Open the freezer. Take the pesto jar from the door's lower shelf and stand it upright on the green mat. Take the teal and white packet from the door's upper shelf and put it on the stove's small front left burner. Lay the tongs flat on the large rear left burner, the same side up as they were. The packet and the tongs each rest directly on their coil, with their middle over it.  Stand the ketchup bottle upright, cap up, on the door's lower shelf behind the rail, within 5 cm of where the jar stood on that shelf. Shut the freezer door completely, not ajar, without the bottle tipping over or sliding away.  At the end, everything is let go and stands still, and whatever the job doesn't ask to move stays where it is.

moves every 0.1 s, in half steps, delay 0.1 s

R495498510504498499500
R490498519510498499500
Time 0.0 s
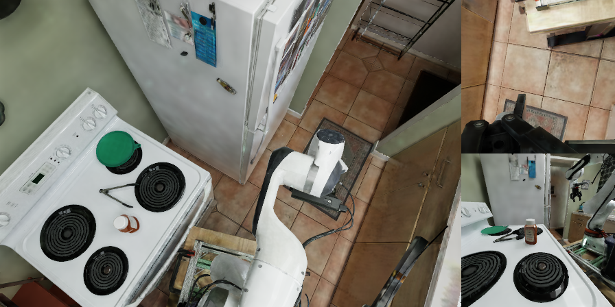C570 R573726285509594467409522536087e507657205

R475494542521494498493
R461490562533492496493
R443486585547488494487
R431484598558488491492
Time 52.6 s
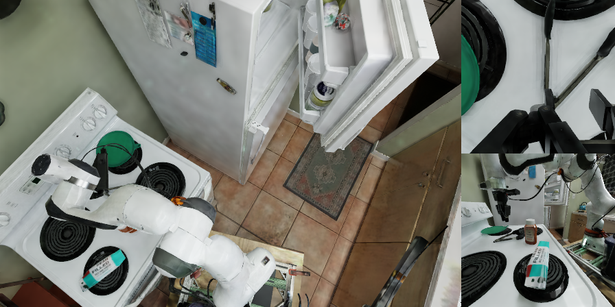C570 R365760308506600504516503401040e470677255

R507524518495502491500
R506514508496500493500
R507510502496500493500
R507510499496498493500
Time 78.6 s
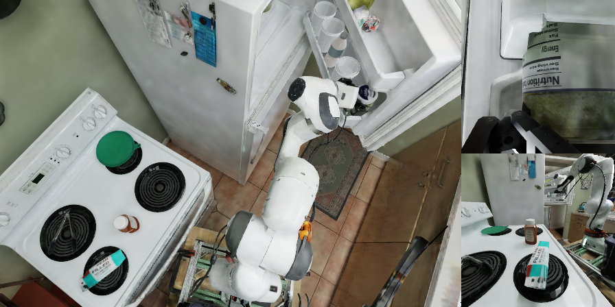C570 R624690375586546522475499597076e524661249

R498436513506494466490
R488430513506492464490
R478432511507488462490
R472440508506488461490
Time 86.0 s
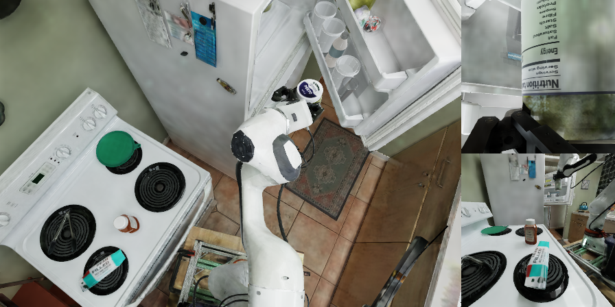C570 R558659356559544568422508562076e519658197

R311564463479464528490
R307574483484466519490
R303582494488468510490
R301588501492470506490
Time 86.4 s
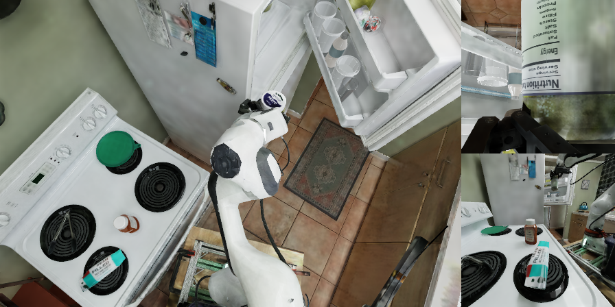C570 R529665351538557573411501546076e524661190

R304590504495470507490
R305588508500472506490
R306592512501472507490e482488526
R307594517504472507490e473484536
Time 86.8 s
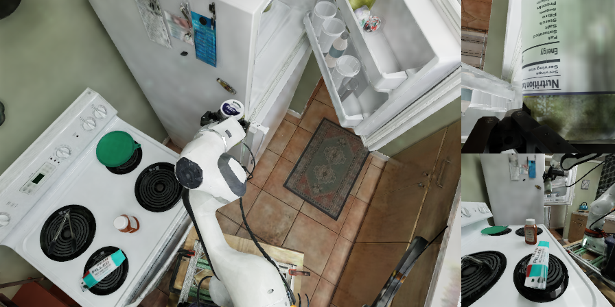C570 R498677350526559576405503530076e524661191

R310598520505474509490
R312600520506474508490
R317600522507474505490
R318598523507474505490
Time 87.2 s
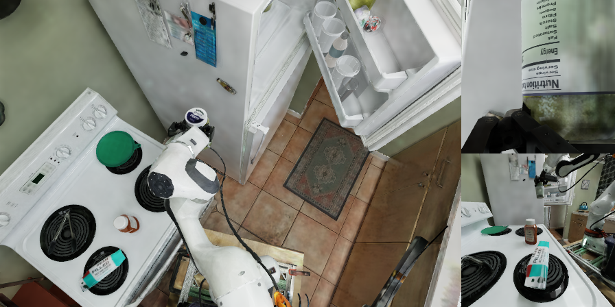C570 R468692352512558581401502513076e519659197

R319596525507476505490
R318594526508476506490
R316588530508478506490
R313584536508478509490
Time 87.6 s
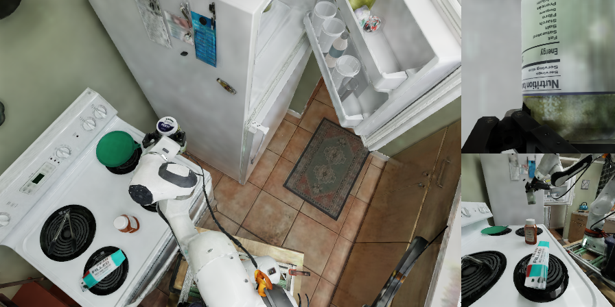C570 R439708352499555583400503497076e512656208

R311580540508478509490
R311578543509480511490
R309578544509482511490
R308576542508482512490
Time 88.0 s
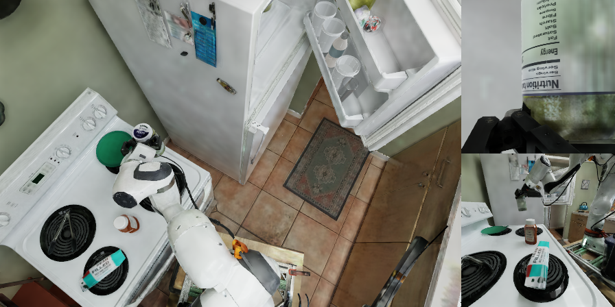C570 R412722353487552584402504483076e502656225

R308576545509486511490
R303576543510488512490
R307576541510488512490
R311576537510488512490
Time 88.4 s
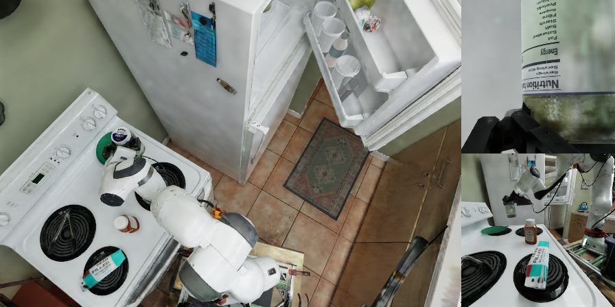C570 R385734356476548584404503471076e493662245

R341574538509492511490
R369572540508496509490e424594599
R409564541506500508490e441580576
R439558539504504507490
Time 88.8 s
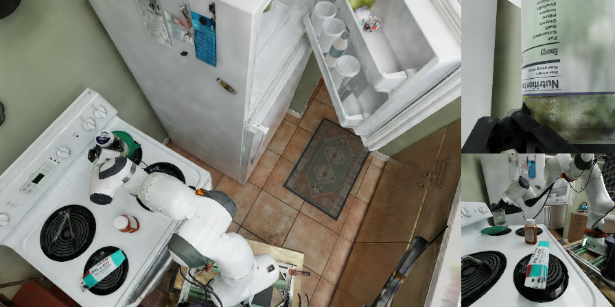C570 R363746359469546584407502464076e482673261

R463546531504506507490
R477536519505506506490
R484528509505504506490
R487524503505504506490
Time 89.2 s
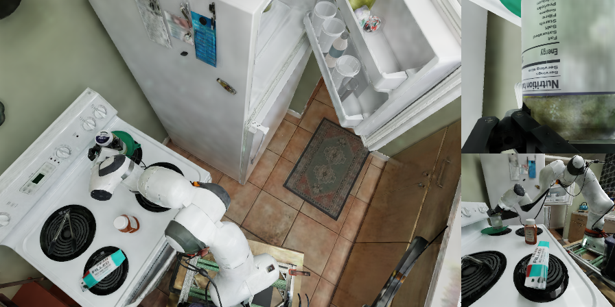C570 R358755363469546583407501464076e478681268

R490514501505506506490
R492506499505506503490
R492504499505506503490
R493504498504504505490
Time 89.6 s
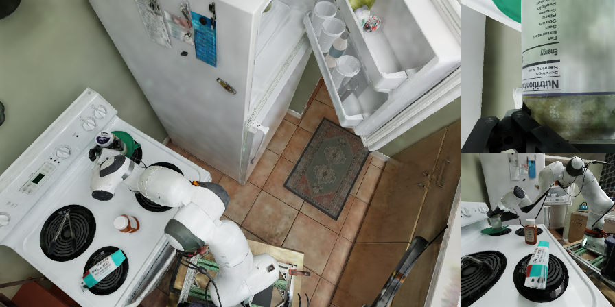C570 R357757363468545583407501464076e477682269

R493504498504504505514
R493504498504504505511
R494504500504504505511
R497510497501504502505
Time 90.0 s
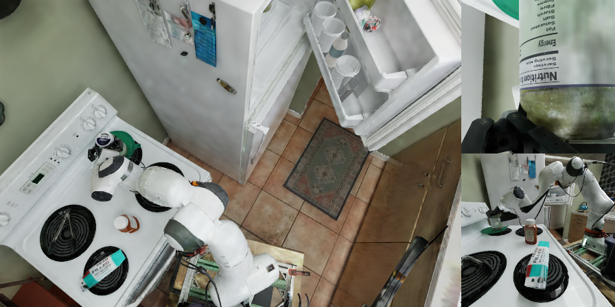C570 R357755363469543585406500465084e477682269

R503520497
R506524498
R506522498
R505522496
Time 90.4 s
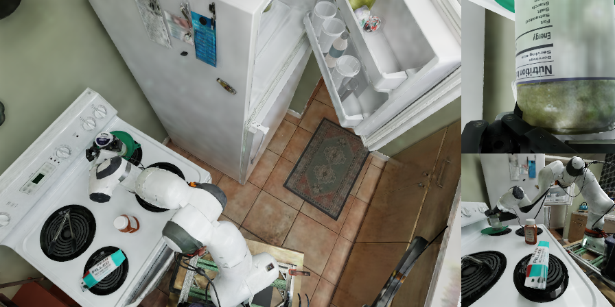C570 R356755364470542586406500467087e476682268

R505518496
R505516496
R505510496
R503502497
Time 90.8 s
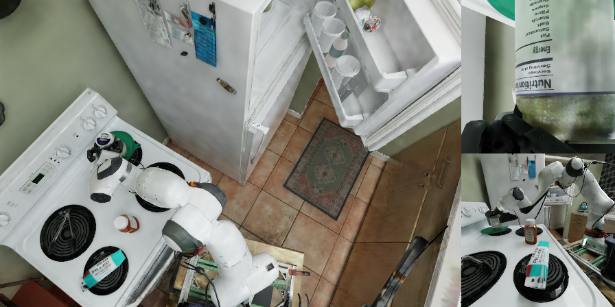C570 R356757363470543585406500467087e475683269

R503496497
R502494499
R502494499
R502494499
R502494499
R502494499
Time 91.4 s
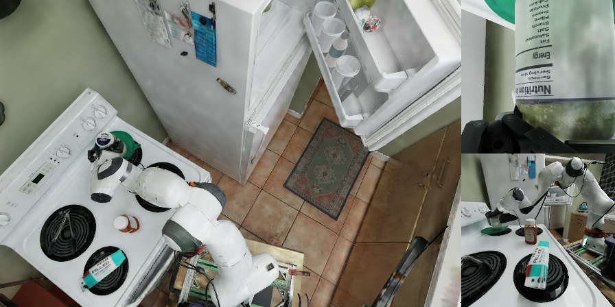C570 R356758363470543585406500467087e475683269

R502494499
R502494499
R502494499
R502496499
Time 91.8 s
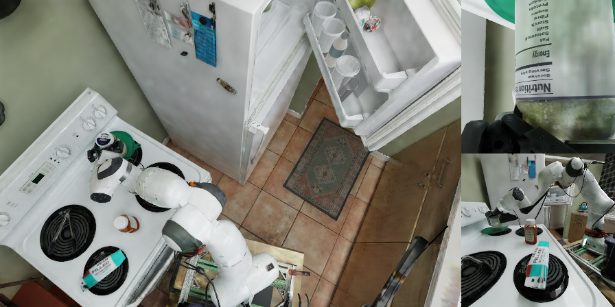C570 R356757363470543585406500467087e475683269

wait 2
R504502499
R503502500
R505490496
R506478495
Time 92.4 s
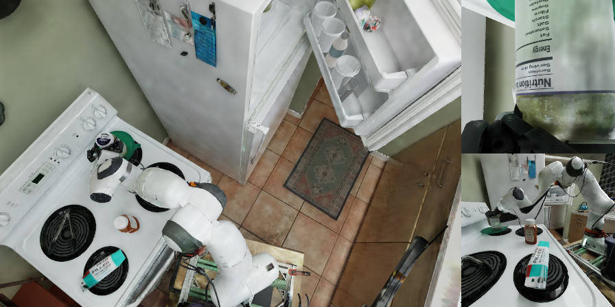C570 R356757363470543585406500467087e476682268

R508450488497498497500
R510428484496498495500
R515414477496498495500
R516410473496498495500
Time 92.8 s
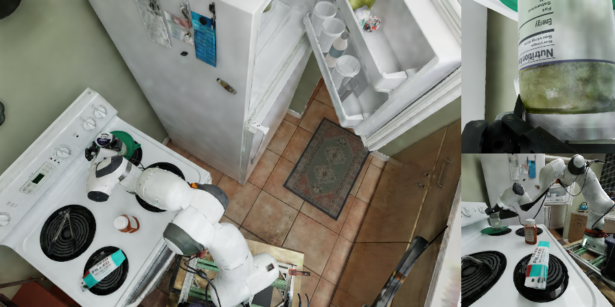C570 R357750362470545584406499467087e478680266

R520432459496498495500
R524452448496496495500
R530478424495496494500
R538496405495496494500
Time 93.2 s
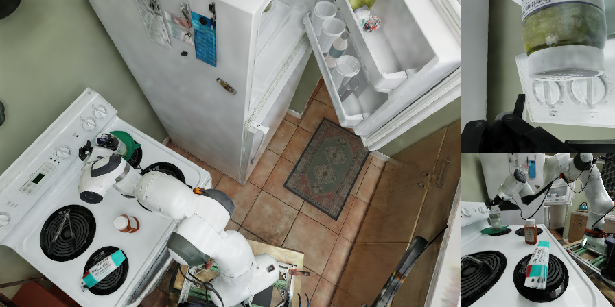C570 R359739357469547583406498466087e482673260

R547504376495494494500
R556504353495494494500
R566502337496494495500
R572498329497496497500
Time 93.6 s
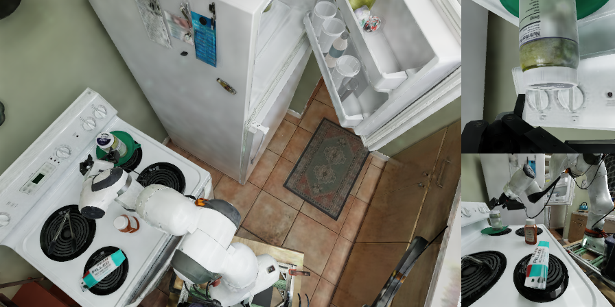C570 R364740339467551579408500462087e487666250

R577494327497496497495
R578494326499496498495
R578490329499496498495
R575490329499496498500
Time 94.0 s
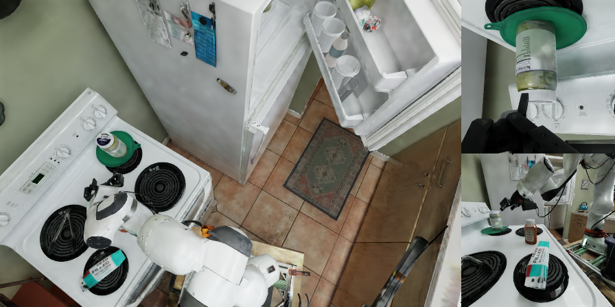C570 R372742314465555576409500458082e494658231

R571488330
R565484332503494497500
R558484346503492497500
R551482359503492497500
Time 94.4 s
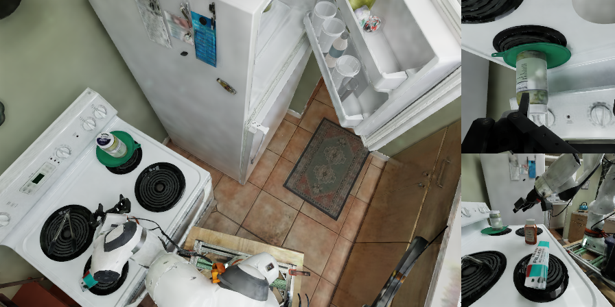C570 R382744289464558573410498457081e504656210

R541482384503492497500
R532482405503492497500
R521484432505494496500
R512486453503494495500
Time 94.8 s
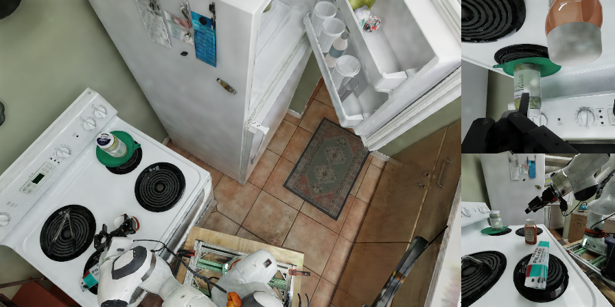C570 R389743271463559572411498455081e515658197

R502486472503496495500
R496488483503496495500
R491488489503496495500
R489488491503496495500
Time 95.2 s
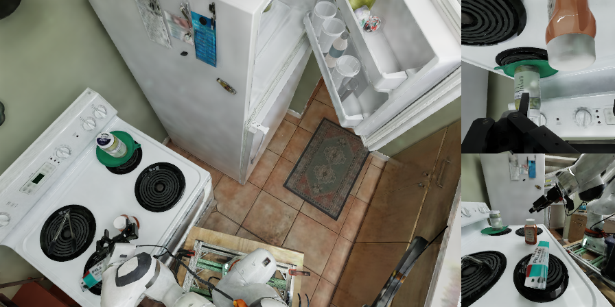C570 R391743268462559571411498455081e519659194

R488488489503496495500
R487488488503496495500
R487488488503496497500
R486490493
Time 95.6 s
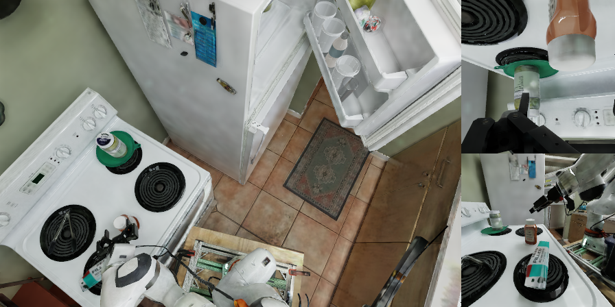C570 R391743267462559572411499454081e519659194

R490494498
R494498502
R494502502
R496504501
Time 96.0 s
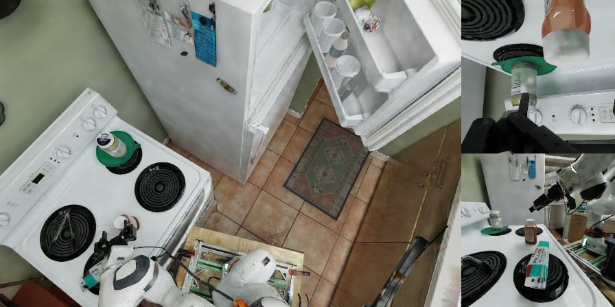C570 R390741266462558572412500453081e520659194

R496504501
R497504503
hold
hold
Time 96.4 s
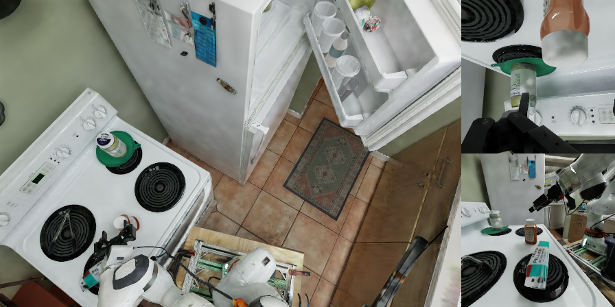C570 R390742266462559571412500453081e519659195

hold
hold
hold
R500506506
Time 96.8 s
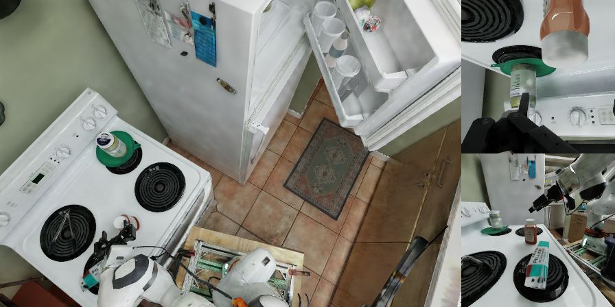C570 R389742267462559571412500453081e519659195

R496516508
R493536519
R488554526
R483566523
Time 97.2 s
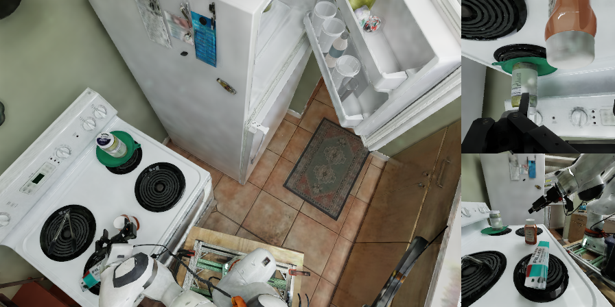C570 R390744269463558573412502453081e517659196

R479570518
R476566512495500504494
R475562508495500504494
R479550502494500505495
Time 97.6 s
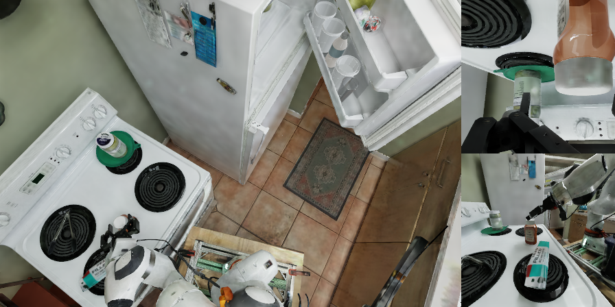C570 R389753273463557573412503453077e510657200

R483538499494500505500
R486524496495500504500
R489512493
R494506492
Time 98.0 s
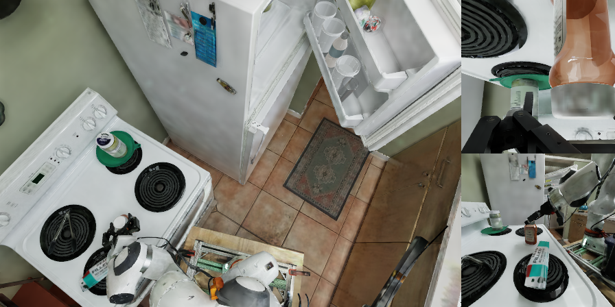C570 R387758275463559572412502453074e505657205

R496504493
R498504491498502504460
R498504491498502504460
R499502493498502504460
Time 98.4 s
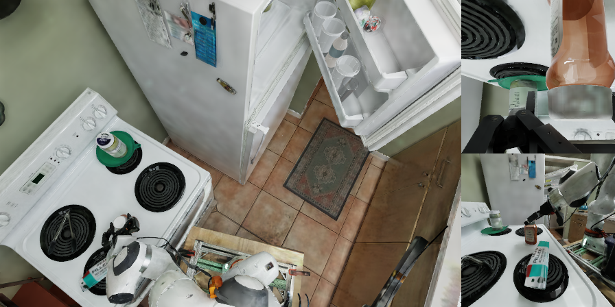C570 R386758274463559572412502453065e504657205

R500500497500500503460
R502500499500500503460
R502500499500500500460
R502500499500500500460
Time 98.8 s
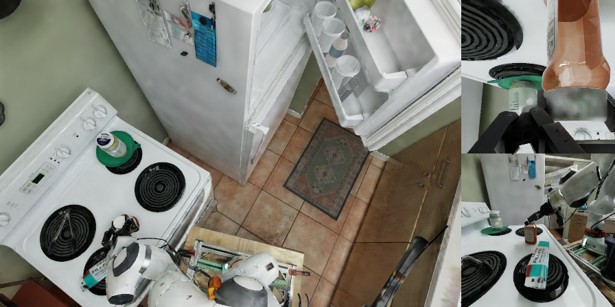C570 R386758274462558572412501453053e504657205

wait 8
R502488499
R502474499
R503442500
R504410502
R509390511
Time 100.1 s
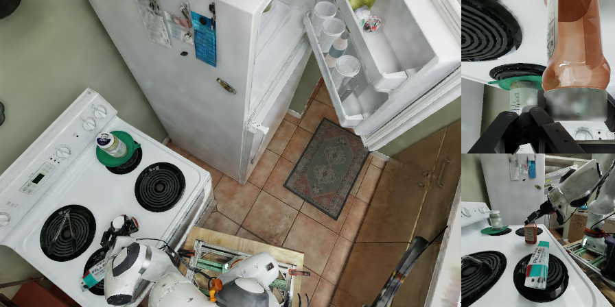C570 R386756273463560571411499455053e506657203

R517382517504500499490
R535392538504502499490
R552406555503506497490
R578422586502510496490
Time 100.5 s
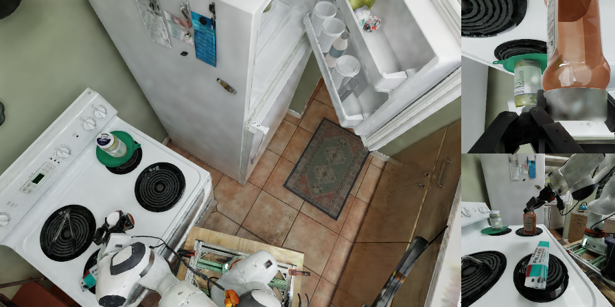C570 R388740277463558573410498456053e513658198

R596434604498514494490
R609440620498516494490
R613444621498518494490e540506492
R613446621498518494490e532506494
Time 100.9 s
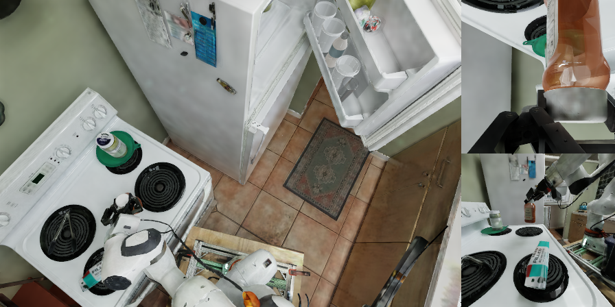C570 R400729294470558576407498464053e520659196

R612446623495516494490
R615444626496518493490
R616444627496518493490
R616440622496520493490
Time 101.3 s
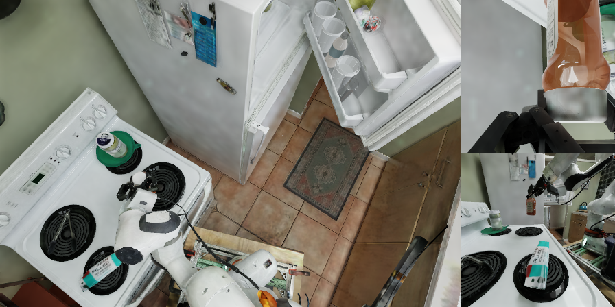C570 R417720312478559578403498475053e524659195

R621436618496520493490
R629432606496522493490
R637430596495524491490
R645428581494526492490
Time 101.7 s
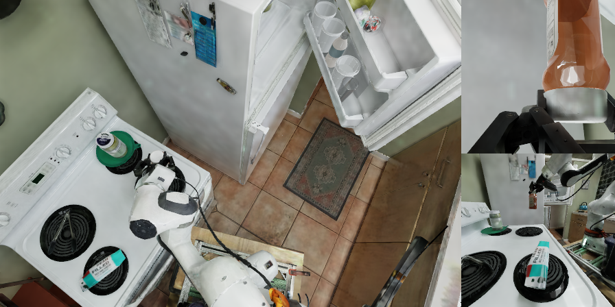C570 R435710330487559580401497486053e526660195

R649426570494528492490e509506489
R656426557494528492490e509508482
R658426547494528492490
R661426539492528491490
